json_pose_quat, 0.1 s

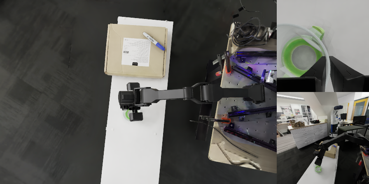R 554 145 71, 28 22 -93, 26 -95 -15, 2. Camera 508 179 1530, 1 -7 -100, -98 -17 0
{"arm": {"position": [0.554, 0.145, 0.071], "rotation": [0.095, -0.976, -0.120, -0.157], "gripper": 0.002}}

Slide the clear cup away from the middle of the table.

{"arm": {"position": [0.557, 0.146, 0.070], "rotation": [0.097, -0.974, -0.130, -0.157], "gripper": 0.000}}
